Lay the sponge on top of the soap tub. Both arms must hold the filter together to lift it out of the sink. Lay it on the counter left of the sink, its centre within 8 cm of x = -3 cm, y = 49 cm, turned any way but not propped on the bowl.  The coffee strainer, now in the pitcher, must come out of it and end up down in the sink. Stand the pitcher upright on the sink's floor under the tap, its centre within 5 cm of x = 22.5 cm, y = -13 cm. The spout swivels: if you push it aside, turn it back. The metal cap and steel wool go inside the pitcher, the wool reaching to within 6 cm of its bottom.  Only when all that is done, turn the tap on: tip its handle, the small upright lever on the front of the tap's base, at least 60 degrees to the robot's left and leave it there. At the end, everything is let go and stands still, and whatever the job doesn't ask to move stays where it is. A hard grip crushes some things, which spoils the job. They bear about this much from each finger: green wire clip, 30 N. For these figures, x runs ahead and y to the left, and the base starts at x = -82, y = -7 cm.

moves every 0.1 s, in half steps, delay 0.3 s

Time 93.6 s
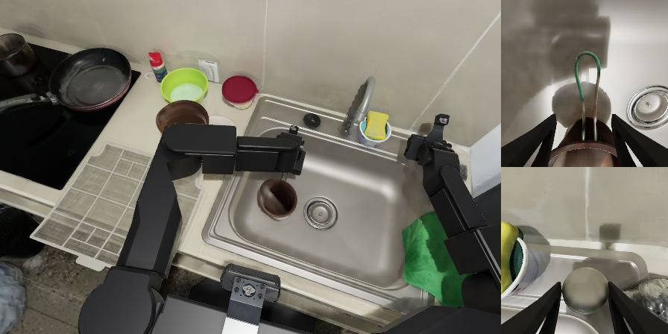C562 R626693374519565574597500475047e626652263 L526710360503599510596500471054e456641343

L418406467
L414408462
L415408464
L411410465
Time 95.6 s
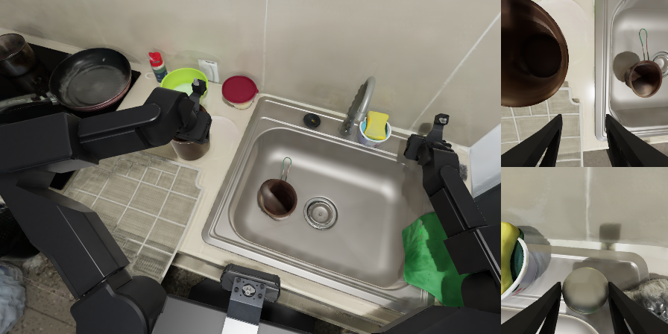C562 R626693374519565574597500475047e626652263 L465662357518596520593490464045e389613316

L443502537508500490500
L423508546507494488500
L436512532502490491500
L443514529500494492500
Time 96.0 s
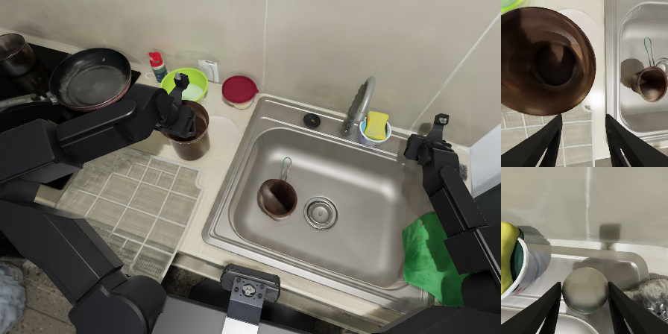C562 R626693374519565574597500475047e626652263 L455662364526593525591485461045e380617309

L443512535506500490500
L422514544505494488500
L435512531501492489500
L449508525502492491500
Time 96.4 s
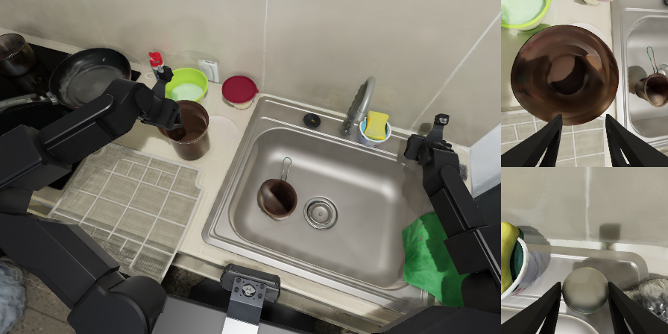C562 R626693374519565574597500475047e626652263 L446663371531591529590482460045e374622305

L458506521502496493500
L453506520502496493500
L457506517502494493500
L462506514501494496500
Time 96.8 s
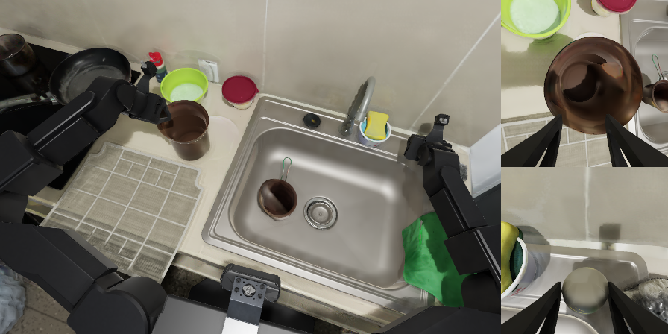C562 R626693374519565574597500475047e626652263 L438665376536588531589478460045e371625302

L469504510501496496500
L471502509
L471502507501496496500
L471502507
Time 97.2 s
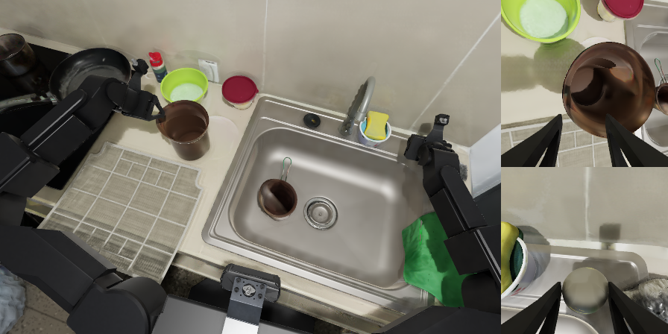C562 R626693374519565574597500475047e626652263 L434666380538587532589476460045e370626300

L471502507501496496500
L476500504
L480500501
L485500498
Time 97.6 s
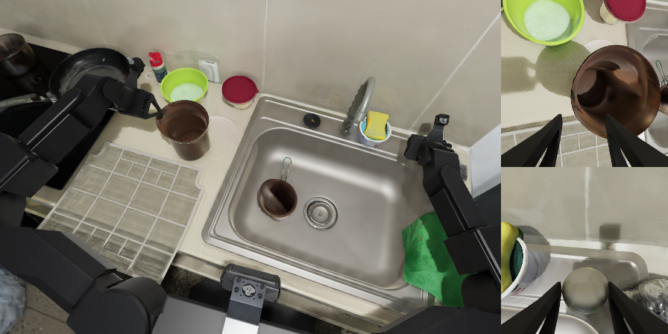C562 R626693374519565574597500475047e626652263 L431666381539586533588475460045e369627300

L487500497
L487500497
L487498497
L489500497
L495500497
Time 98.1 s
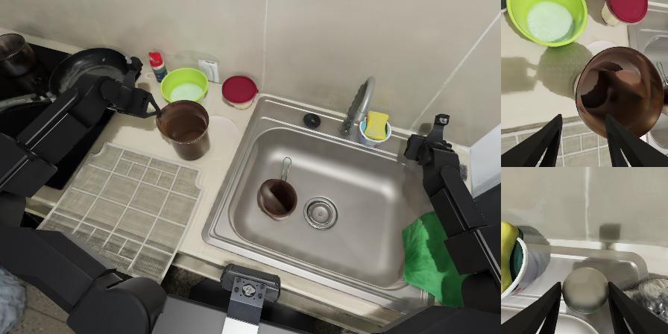C562 R626693374519565574597500475047e626652263 L430666382539586533588475461045e369627300

hold
hold
hold
L507514504
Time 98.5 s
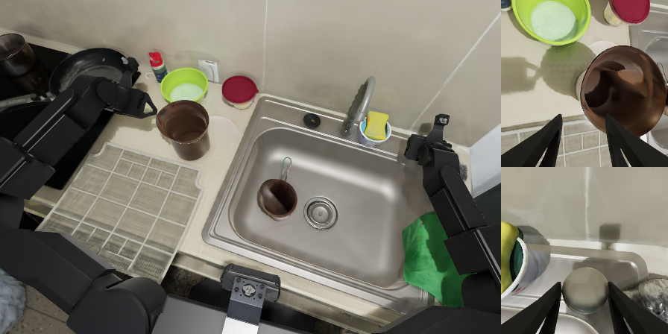C562 R626693374519565574597500475047e626652263 L429666381539585534589474462045e368628299

L513526509
L520548516
L528556520
L534562520
L536558520497504503500
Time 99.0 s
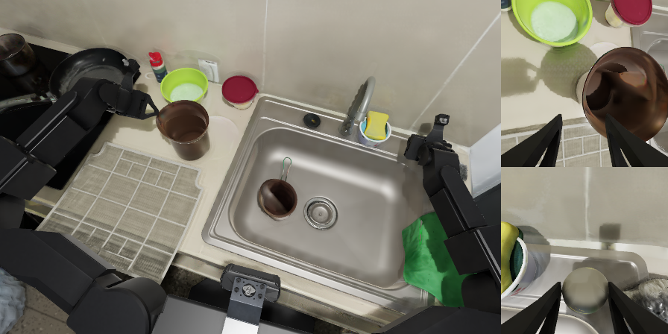C562 R626693374519565574597500475047e626652263 L429670383540584536589474462045e369628300

L534552520
L532552521
L524536513496502501460
L516518504496502501460e510510516
